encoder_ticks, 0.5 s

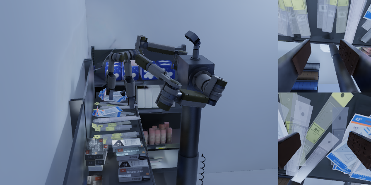R joints 10 79 -71 -86 -93 -134, 579 -146 68, 9 -1 -100, 22 -97 3, 83. L joints -23 58 -93 -115 101 -68, 450 243 153, -7 -3 -100, 8 -100 2, 50. Camera 566 1774 793, -10 -93 -34, -99 11 0
2161,2944,1245,1066,994,528,83,1786,2706,993,743,3202,1272,50

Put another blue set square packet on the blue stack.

2131,3178,1520,1078,988,402,84,1789,2708,992,744,3200,1273,49
